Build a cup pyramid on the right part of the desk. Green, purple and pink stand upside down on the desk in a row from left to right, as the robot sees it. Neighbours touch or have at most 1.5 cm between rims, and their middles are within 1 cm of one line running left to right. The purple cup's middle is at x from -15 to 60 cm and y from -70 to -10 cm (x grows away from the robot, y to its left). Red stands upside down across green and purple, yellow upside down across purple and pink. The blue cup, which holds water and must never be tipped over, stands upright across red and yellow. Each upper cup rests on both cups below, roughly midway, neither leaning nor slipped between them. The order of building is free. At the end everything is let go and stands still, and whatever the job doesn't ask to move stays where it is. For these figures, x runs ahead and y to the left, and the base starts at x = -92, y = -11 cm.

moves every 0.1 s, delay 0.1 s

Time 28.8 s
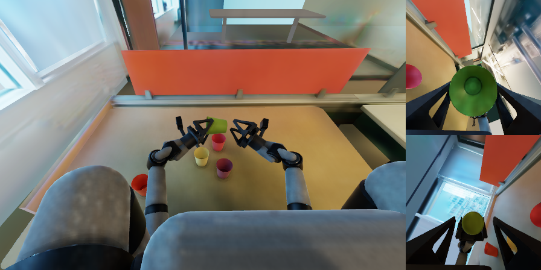C546 R531612371426477563501593535076e563614258 L510611370575480563504406465075e473615257

R499497499 L500500499499499497500
R500499499
L500498500
L499498500
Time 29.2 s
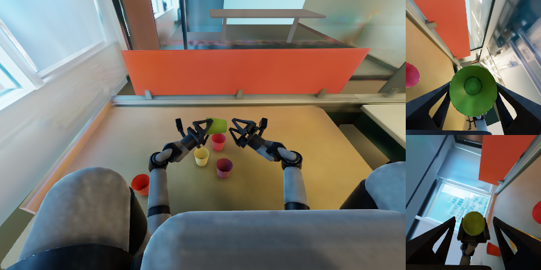C546 R530612371426478563500594533076e561614258 L510612370574478564500406467075e475615256

L499498500
L500497500
L500498500
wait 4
R493498499
R486498498
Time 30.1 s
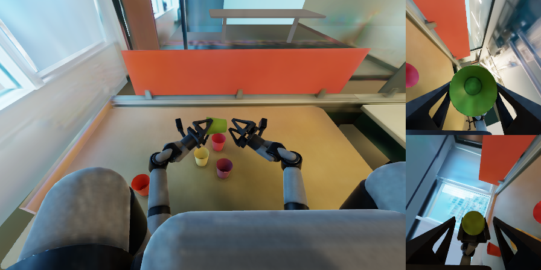C546 R529612371426478564500595533076e560615258 L510612370573477564500406467075e475615256

R477498498
R473499498
R479499499
R488499501
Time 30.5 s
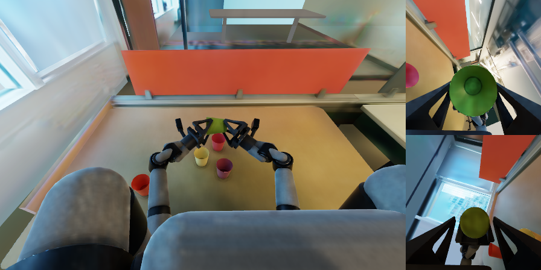C546 R521611369426478563500595533076e556615257 L510612370573477564500406467075e475615256

R496500502500501500495
R499500501500501500495
R499499501500500500490
R500499501500500500490
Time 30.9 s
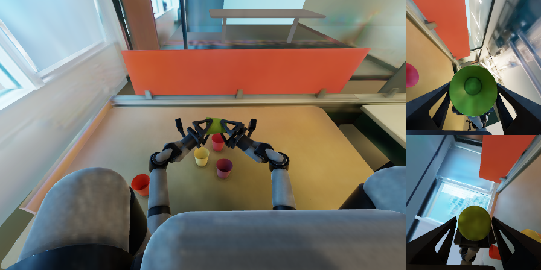C546 R518611369426478563499595532070e555615256 L510612370573477564500406467075e475615256

R500499501500500499490
R500499501500501500490
R500499500500500500490
R500499501500500500490
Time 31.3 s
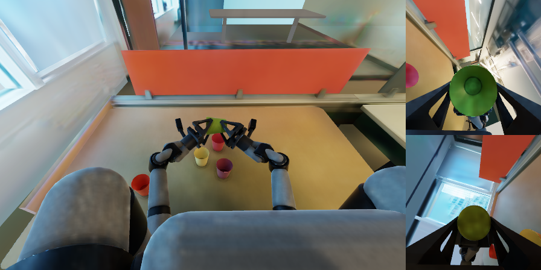C546 R518612369426478563499595532061e555615256 L510612370573477564500406467075e475615256

R500499501500500500495
R500499500500500500495
R500499500500500500495 L500499500500500500515
R500499500500500500505 L500499500500500500515
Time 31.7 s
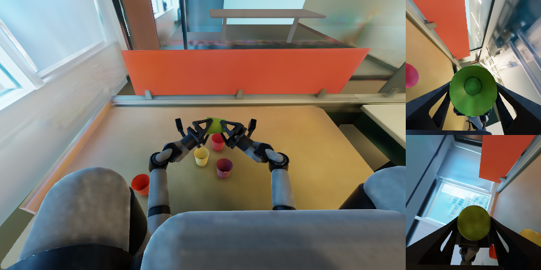C546 R518611369426478563499595532060e555615256 L510612370573477564500406467076e475615256

L500499500500500500511
hold
hold
hold
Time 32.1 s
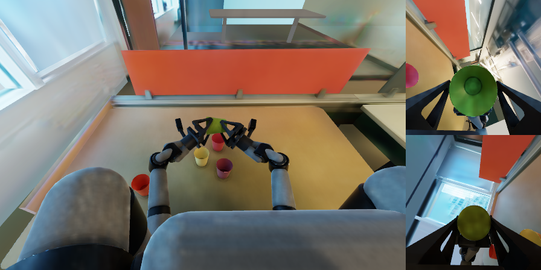C546 R518611369426478564499595532060e555615256 L510612370573477564500406467088e475615256

hold
R504499500 L493499500
R508499500 L486499500
R514499498502499496500 L479500498501501504500
R520499496503497492500 L478502496502503508500
R521499492505494487500 L484505494504505513500
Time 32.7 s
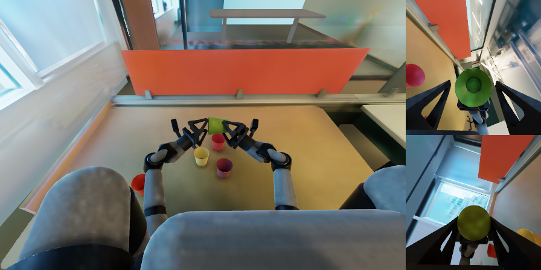C546 R522612369425480563502594533060e557615256 L504613370574479564502406467088e472615256

R520497490507493483500 L494508492505506517500
R519497487508492481500 L503511489505506519500
R519499485508492481500 L508512488506506519500
R519500485507492481500 L509513487506506519500
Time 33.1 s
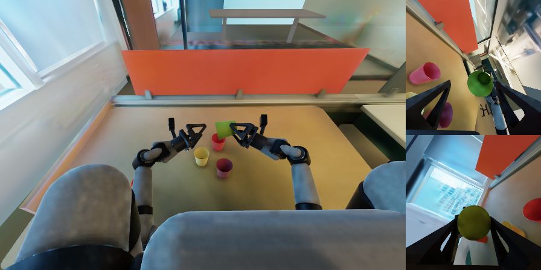C546 R529612365417492555519588542060e570613256 L502617366581493558521410461088e463614255

R519500485507493481500 L508515487506505519500
R520504485507493480500 L507515487506505518500
R519508485507492481500 L508516485505506518500
R520516485507493481500 L508516485505506519500
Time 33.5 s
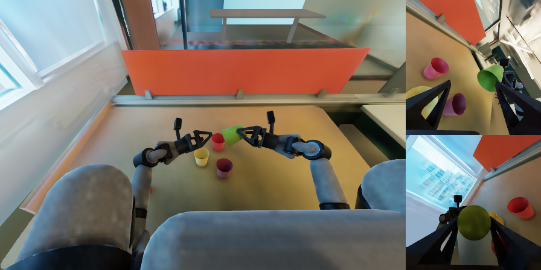C546 R537614360412510546536576553060e584609254 L506623362584510553539421453088e456612253

R520521485507493481500 L508515487505506519500
R520526484506492481500 L507517488505505519500
R520531483505492481500 L506517488506505519500
R519530483506492481500 L506514488506505519500
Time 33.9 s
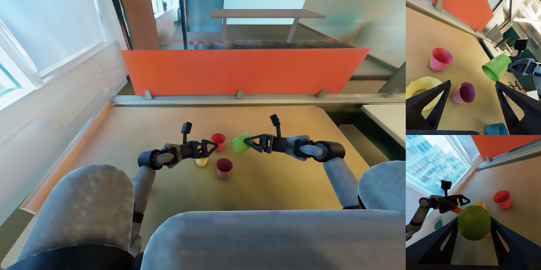C546 R545622355413529541549558565060e596603250 L510630356584528547553436444088e451610251

R517529482506492482500 L505515489505505520500
R518530482505492482500 L505513490506505520500
R518530482505492481500 L505513490506505519500
R517529482506492481500 L505514489506505519500
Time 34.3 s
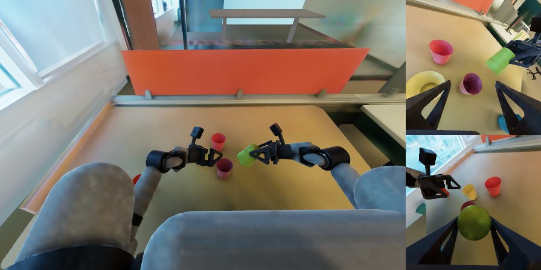C546 R553634350420547536555537574060e604597246 L514637351577546544563455437088e446608251

R516527483505493483500 L504513490506505518500
R510518488502495490500 L502507495504503512500
R506516492502496490500 L500506496503502511500
R506517494504496489500 L501508495504503513500
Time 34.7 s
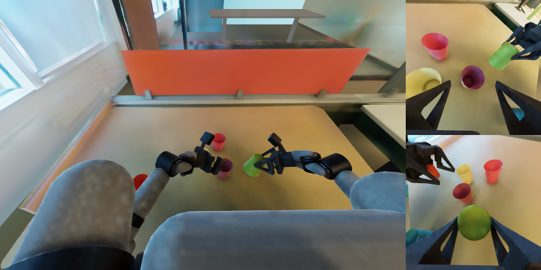C546 R559644345427560533555521581060e608593243 L517642347569558542566471431088e444606252

R507517495504496489500 L503507493503504512500
R504510496502497493500 L498504498502502508500
R503509497502497493500 L497503500503501508500
R503509499503497492500 L499505497503502509500e493491509
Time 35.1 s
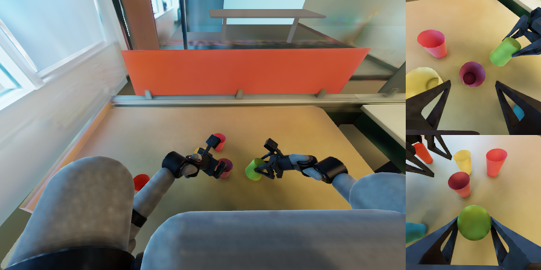C546 R560649344434567533553510584060e609592243 L518644345563565542567482428088e443604255

R501509499502497493500 L500505496502502509500e492490510
R502506500502498494500 L496504500502502509500
R503504502502498494500 L496505499502502508500
R503505501502498495500 L497506498502502509500
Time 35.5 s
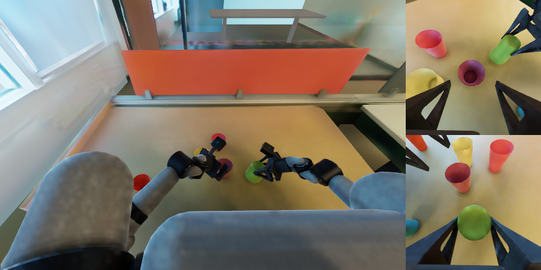C546 R560653343438572533550504586060e610591243 L520645344558569542566490425088e441602258

R502505501501499496500 L496507498502502510500
R504503501 L496503500502501507500
R503500500 L496500502502500503500
R503499501 L496500502
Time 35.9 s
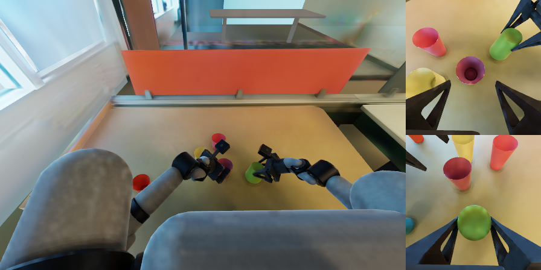C546 R560655343440573533549500587060e610591244 L520647342553573542564497423088e441601260

R503499500 L497500501
R503499501 L497500501
R503499500 L497500502
R502499500 L497500501
L498500501
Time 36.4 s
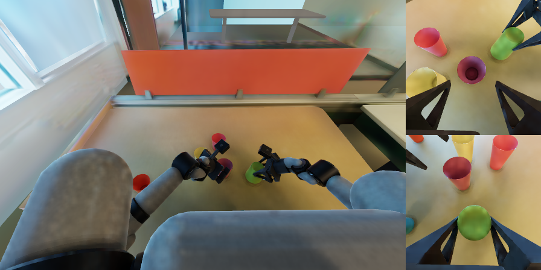C546 R560655343441574533549500587060e610591244 L519647343553573543564498424088e441601260

hold
hold
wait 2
R501503500 L501504502
R501506500 L502509505
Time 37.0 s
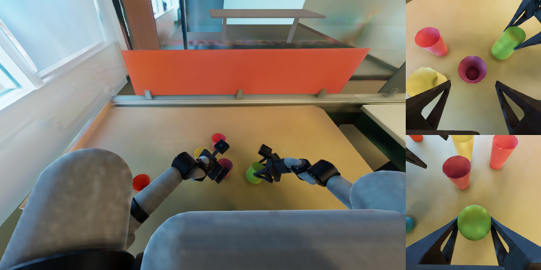C546 R560655343441574533549500587060e610591244 L519648343552574543564499424088e441601260

R502509500 L510517509
R499510500 L519520513
R499508501 L522519514
R499506502 L520515513
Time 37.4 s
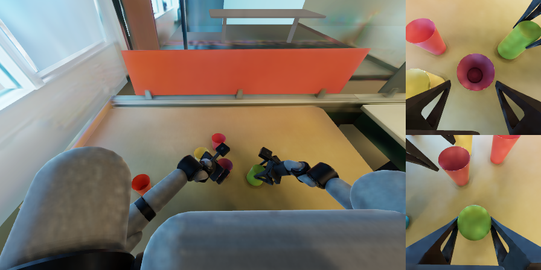C546 R562660342442575532549501587060e609591244 L521657347550575544565501424088e445603262

R498502502 L515508509
R498501502 L512503505
R497500501501500501516 L508499502499501499495
R498499501501500501516 L506498501499500499495
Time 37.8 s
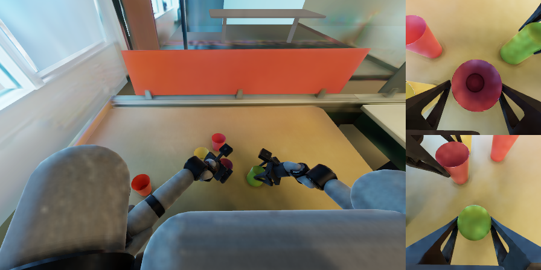C546 R562661342442575533549500587063e609592244 L525662350550574544565500424088e450604265

R497499501501500501511 L505496500499500499490
R498499501 L503498499499500499490
R498499501 L502498499499501499490
L503498499500501499490
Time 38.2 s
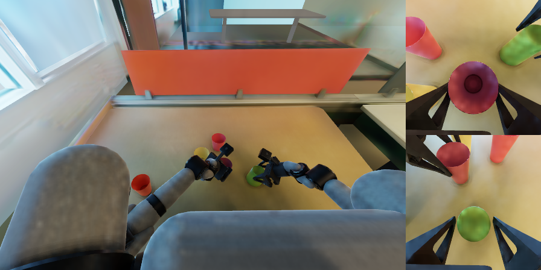C546 R562661343442574533549500587075e609592244 L525661350551574544565500424075e450604265

L502498499500500499490
L502498500500500500495
L501498500500500500495
R500491500 L501490500500500500495
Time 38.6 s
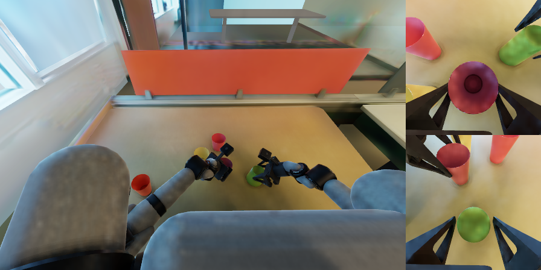C546 R562661343441574533549500587075e609592244 L526661350551574543565500424074e450604265

R500483500 L500482500500500500505
R499466499499500502500 L501465501501500497500
R500455499498501503500 L500454501502499496500
R496454500496502509500 L495453504501497491500
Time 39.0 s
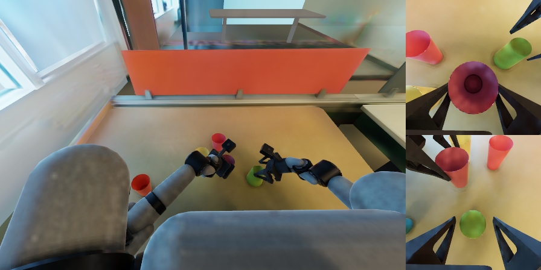C546 R561655344441573535550500586075e610591243 L528654350553573543564498423074e450604266

R491459500493503515500 L494456505499496485500
R489465503492505518500 L492464504498496483500
R486465508493506518500 L496470500497497482500
R482468512493506519500 L496474503496497481500
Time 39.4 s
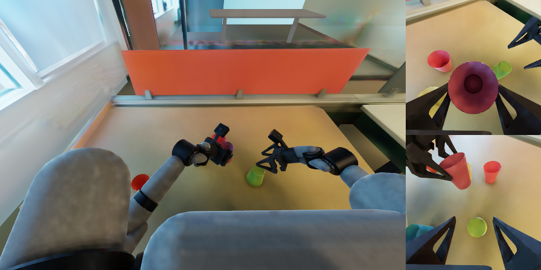C546 R559637345430563533555518582075e610590243 L525635354564561547568486428074e447605262

R483470515494506518500e491507514 L494476506497497480500
R484477515494506519500e490508513 L496481506497497480500
R484483514493506518500 L498484505496497480500
R484487514493507518500 L497487506495497480500
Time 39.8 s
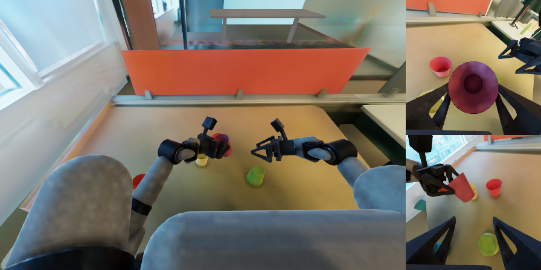C546 R552627350418546535554539574075e606595248 L521627357575545549565466432074e448607257

R484486514494507519500 L494490508495497480500e506504494
R484486514494506519500 L494491508495497480500e507504495
R484487514493506519500 L494490508495497480500
R483485515493506519500 L495489508494497480500
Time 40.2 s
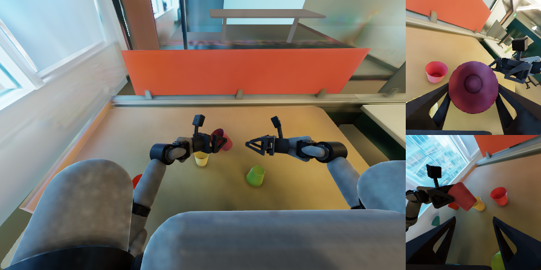C546 R546623356413528540548559564075e598601251 L519622360582526550556445437074e452610255

R483485514494507519500 L494489508494497480500
R483486514494507518500 L494488509494497480500
R484486513493506519500 L494489508493497480500
R484487513493506519500 L494489508493497480500
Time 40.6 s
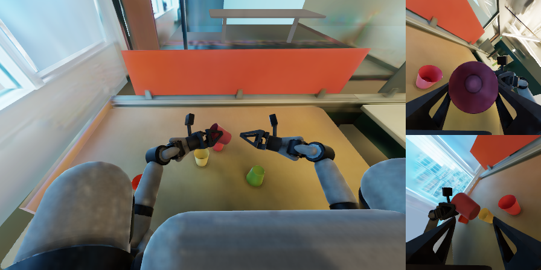C546 R540619361412510547537576553075e588607254 L516618364585508553541428445074e457612255

R485486514494506518500 L494489508493497481500
R490490508497503512500 L497493504495498488500
R491491506497503510500 L497493504496498489500
R492490507496503511500 L496494504495498488500
